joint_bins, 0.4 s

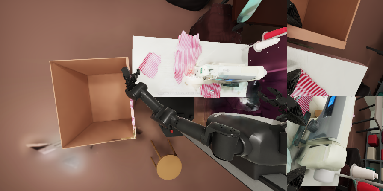R joints 31 -7 -59 -138 -1 43 78, 267 -440 232, 75 32 -58, 37 -93 -3, 92. L joints -15 32 38 -57 -3 48 -46, 426 635 2, 65 -5 -76, 26 -92 28, 92. Camera 237 655 965, -4 -13 -99, 1 -99 13

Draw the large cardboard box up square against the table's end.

128 128 128 128 128 128 128 255 131 126 128 121 128 131 125 255
